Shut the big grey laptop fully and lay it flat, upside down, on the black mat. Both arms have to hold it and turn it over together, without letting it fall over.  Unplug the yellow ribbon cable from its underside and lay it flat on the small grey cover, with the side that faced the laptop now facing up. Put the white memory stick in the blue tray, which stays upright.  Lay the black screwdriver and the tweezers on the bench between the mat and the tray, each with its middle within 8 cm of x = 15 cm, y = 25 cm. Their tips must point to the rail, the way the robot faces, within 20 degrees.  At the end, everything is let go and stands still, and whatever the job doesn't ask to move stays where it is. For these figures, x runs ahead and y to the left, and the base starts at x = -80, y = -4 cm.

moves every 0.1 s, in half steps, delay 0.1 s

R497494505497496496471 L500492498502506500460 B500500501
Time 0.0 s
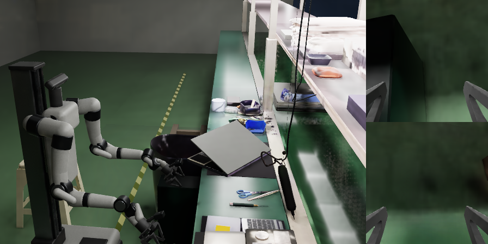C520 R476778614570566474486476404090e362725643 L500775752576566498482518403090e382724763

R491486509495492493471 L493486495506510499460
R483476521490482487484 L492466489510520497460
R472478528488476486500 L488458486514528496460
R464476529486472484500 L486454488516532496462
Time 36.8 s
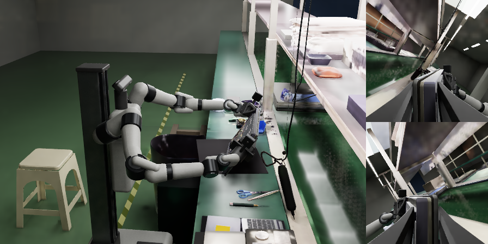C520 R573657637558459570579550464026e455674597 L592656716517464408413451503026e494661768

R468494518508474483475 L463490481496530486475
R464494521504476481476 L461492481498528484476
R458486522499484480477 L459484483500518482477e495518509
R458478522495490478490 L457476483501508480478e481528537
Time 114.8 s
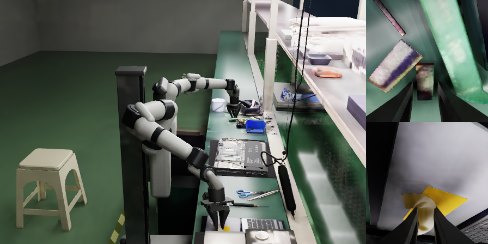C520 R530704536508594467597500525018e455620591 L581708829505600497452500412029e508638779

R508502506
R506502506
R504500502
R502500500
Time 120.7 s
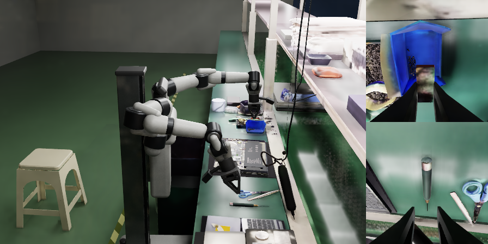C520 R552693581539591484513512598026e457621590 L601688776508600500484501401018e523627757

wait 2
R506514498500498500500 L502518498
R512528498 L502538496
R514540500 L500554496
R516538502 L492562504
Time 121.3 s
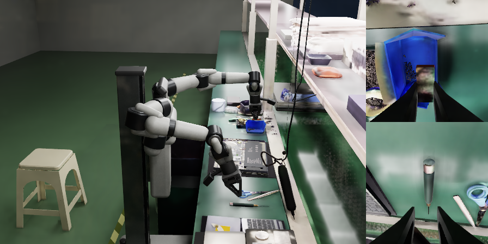C520 R554698580539591484513512598026e459622589 L603692773509600499482501402018e523628758

R514530500 L492546510e498510506
R510522500 L496534508e498502498
R508518500 L498526510
R506514500 L502518498
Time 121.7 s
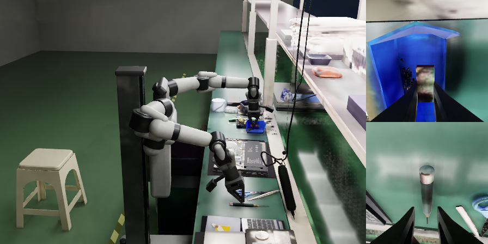C520 R557703580539591484513512598026e462623588 L602699775508600500483501401018e524631759

R504512502 L498520500
R504510500 L498522500
R504510500 L498522500e500498492
R504510500 L498520500e500496490
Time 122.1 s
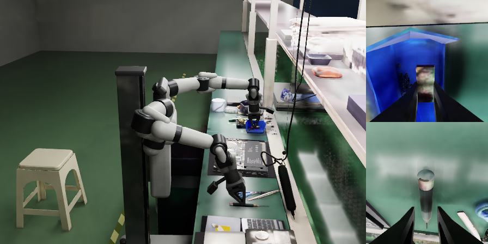C520 R557705579539591484513512598026e464623587 L602703774508600499483500401018e524632759

R504510500 L498516506
R502508502 L504504500
L500504502
L498504502
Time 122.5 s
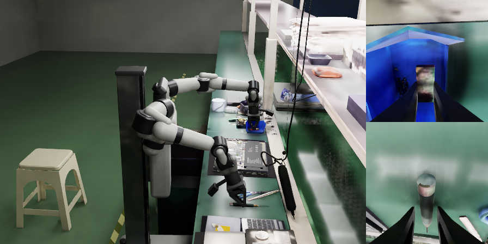C520 R558707579539591484513512598026e465624587 L602705775508600499483501401018e525632759

L498504502
hold
hold
R500500502500498500482 L500500502500500498514
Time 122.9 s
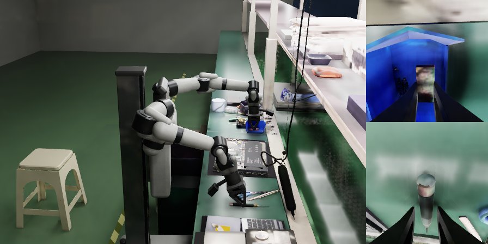C520 R558707579539591484513512598026e465624587 L602705775508600499483501401018e525632759

R502500504500498500482 L500500500500500498511
R500500502500500500494 L500502498500502500508
R500500502500500500495
R498484500500500500495 L498482502
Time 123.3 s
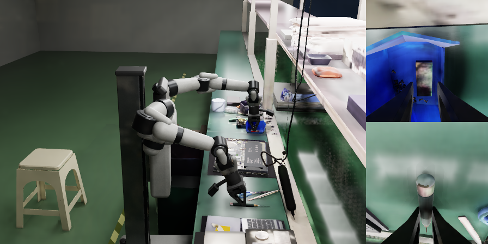C520 R558707579539591484512512599013e465624587 L602705774509600499482501402028e524632758

R496468502500500500495 L498462500
R486440516 L500426502
R483416526 L502398500
R493436546500500496490 L496410514500500496500e483454472
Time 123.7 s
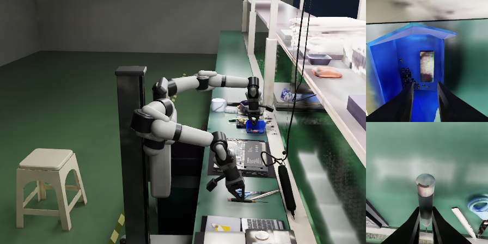C520 R555698583538591486511511599013e462623588 L601693776508600499483500401028e523628757

R505468560502500496490 L488434520500504494500e476462489
R508486570 L485444532498502494500
R509488546 L489466522
R513490546502498498490 L481482538500502494500
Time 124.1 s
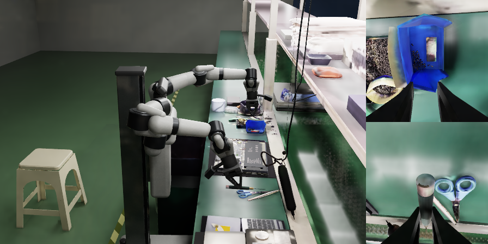C520 R556695595538592488511508599013e460622588 L599682779510599498482499402028e518622756

R513490556 L469494555500504494500
R518488572504498498490 L460494573500502494500
R513488552 L473490551
R513488546 L475492541498502494500
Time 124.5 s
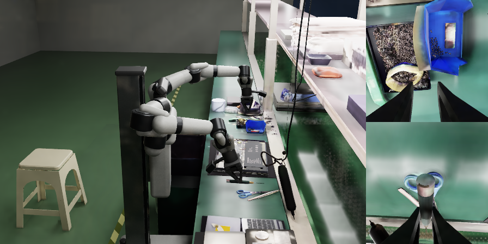C520 R558694606538592491511506599013e463622588 L592682792514599498481500402028e511620762

R515488558500498496490 L473494547498506494500
R517490580504496496490 L463494561498506494500
R511490548 L471494549
R511490546500498498490 L473492545500500494500
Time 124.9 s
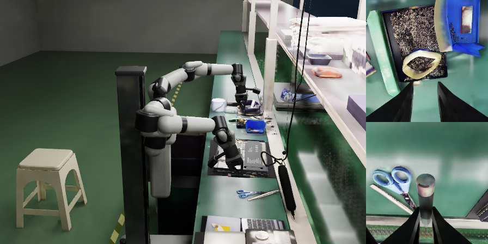C520 R560694617539592493510503599013e468623587 L586681801517598496478500403028e504619766

R515490558502498498490 L471494549498506494500
R515490580 L463494559498506494500
R509490552 L469496551
R509490550502498498490 L475494543500500496500
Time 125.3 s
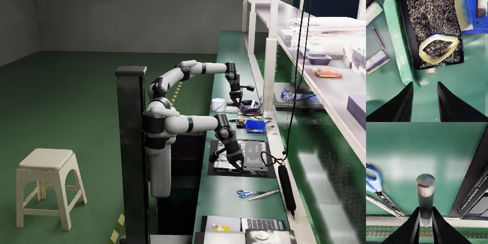C520 R562694629539592495509502600013e474624586 L581680811521598495475500403028e499619770

R513488560 L475494543498504494500
R515488578504496498490 L469494551498504494500
R509490552 L473498541
R509492546 L483500526
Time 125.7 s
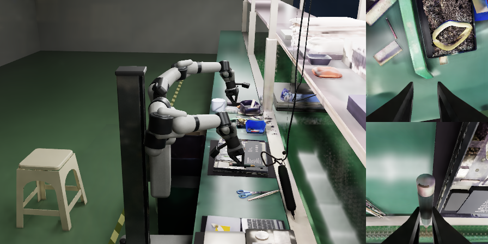C520 R565693640539592498509499600013e481624587 L577679819525597493472500404028e495619772

R509494560500500498490e536492515 L490502516
R509492582504496498490e548492519 L492500514500502498500
R509488552 L492502510
R515488542 L494504506
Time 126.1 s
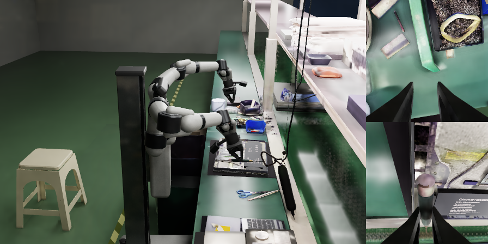C520 R565693653539592501507496600013e489624589 L576678821526596493471501404028e493619773

R515492554502502498490 L496504502
R511492576 L500504500
R509494546 L500504500
R509496544502498498490 L500504498
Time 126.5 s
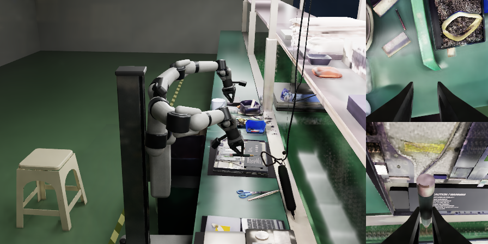C520 R567692664540592502507495600013e497625592 L575678821526596493472501404028e493619773

R513496554e538494525 L500504498
R511496574504500500490e553496535
R505494548
R509494546502498498490
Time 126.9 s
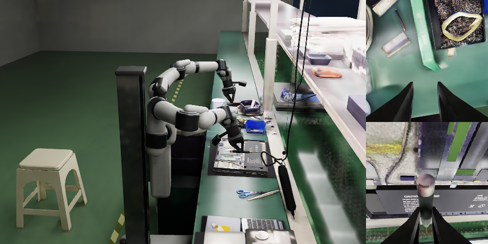C520 R568693675539592505506492599013e505626596 L575678821526596493472501404028e493619773

R513494556
R511494576502498498490
R503498550
R507500544502500500490
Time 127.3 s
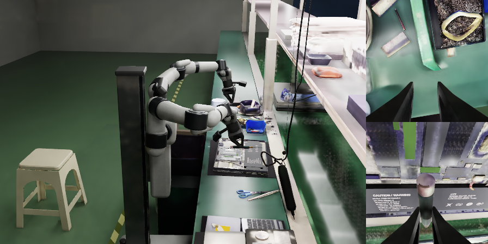C520 R570692686541591507505490599013e513627602 L575678821526596493472501404028e493619773

R511500554504502500490
R507498576
R501498550
R505498548502500500490
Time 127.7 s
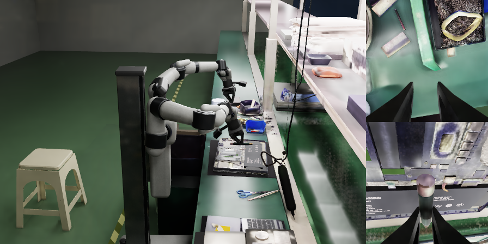C520 R571692698541591509505488599013e521629609 L575678821526596493472501404028e493619773

R509500556504502500490
R507500576
R501498550
R505498548502498500490
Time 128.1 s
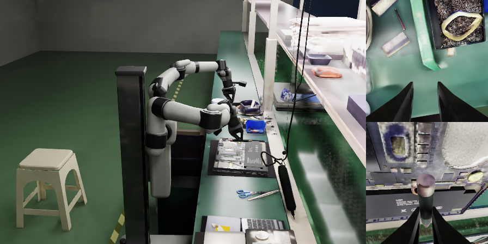C520 R572693709541591511505486599013e527632617 L575678821526596493472501404028e493619773

R511500556504500500490
R507500574
R499498550
R503496550504498498490
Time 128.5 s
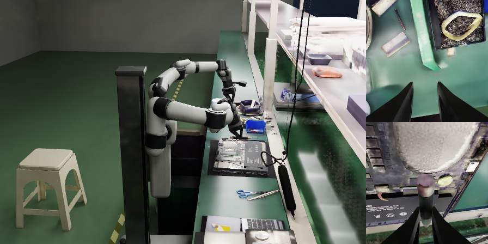C520 R573693720540591513504484599013e532634626 L575678821526596493472501404028e493619773

R511498558
R511498574504500498490
R499496550
R501498548504500500490
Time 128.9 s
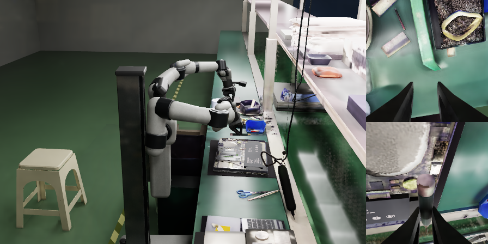C520 R574694732541590516503481598013e536637635 L575678821526596493472501404028e493619773

R511500558
R509500574504500500490
R497496552
R499498550
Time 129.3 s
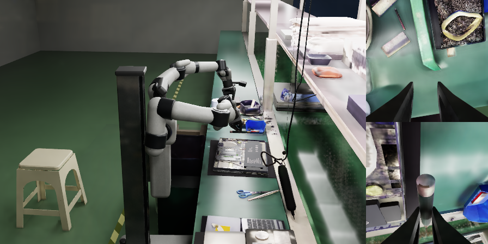C520 R576694743541590518504479598013e537639645 L575678821525596493472501404028e493619773

R509502560504500498490
R507504568
R497518556
R499524540504498500490
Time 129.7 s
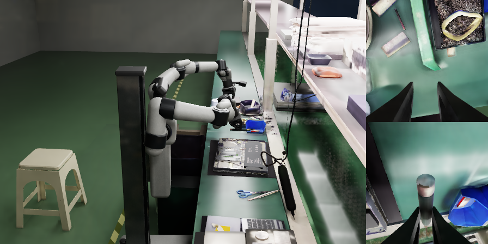C520 R578696753542589518505478597013e538642653 L575678821525596493472501404028e493619773

R500528526
R500528512
R500522506
R502518502
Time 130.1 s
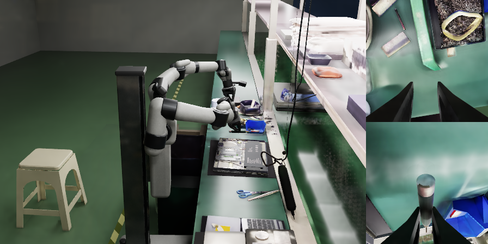C520 R578701756541589519504477597013e538644657 L575678821525596493472501404028e493619773

R504516502
R504512502
R502512502
R502514502
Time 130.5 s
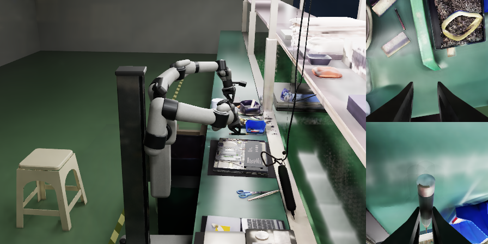C520 R578704756541589519504477597013e538646658 L575678821525596493472501404028e493619773

R502514500
R502508500
hold
hold
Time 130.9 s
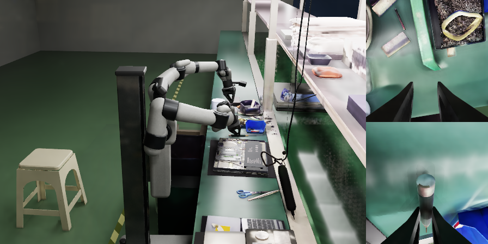C520 R578706756541589520504477597013e538646658 L575678821525596493472501404028e493619773

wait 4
R500500500500500500514
R500500500500500500510
R500500500500500500507
hold
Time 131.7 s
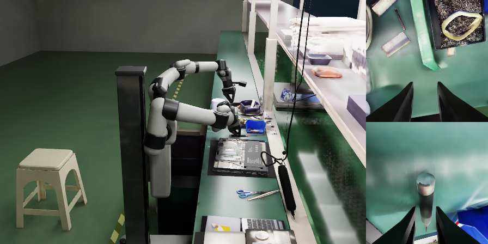C520 R578706756541589520504477597023e538646658 L575678821525596493472501404028e493619773

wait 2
R500482500
R500464500
R500436486
R497420470496498500500
R499446444494496500500
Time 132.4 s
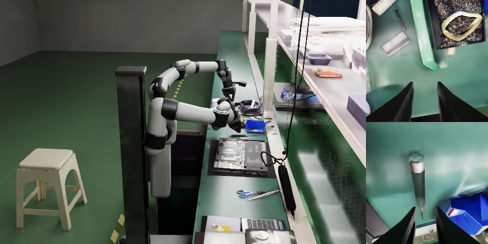C520 R578695755541589521503475597023e538643654 L575678821525596493472501404028e493619773

R499478424492496498500
R496498412490496500500
R501500438492498500500
R499498442494498498500
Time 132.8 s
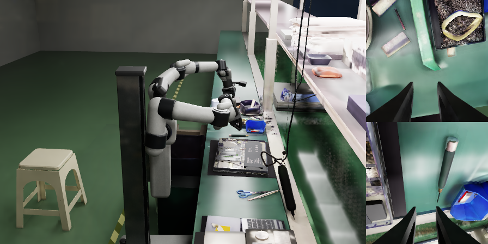C520 R578692743541589520501478597023e537639643 L575678821525596493471501404028e493619773

R491498432494494498500
R490498420492492500500
R503500442
R497498446496498498500
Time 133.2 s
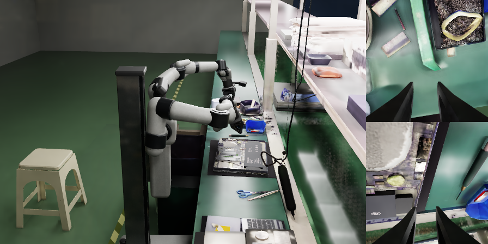C520 R577692730541589518498481598023e535636632 L575678821525596493471501404028e493619773

R487498438496494498500
R490498422494492498500
R501498442
R497498444496498500500
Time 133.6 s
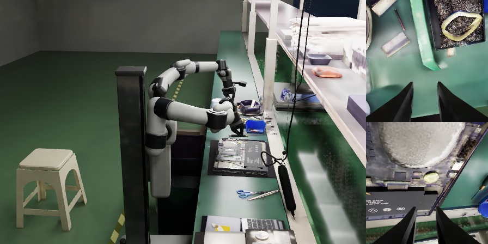C520 R576692718542589517495484599023e531634623 L575678821525596493471501404028e493619773

R487496438494494500500
R488498422494494500500
R497498446e477496458
R495498446496496500500
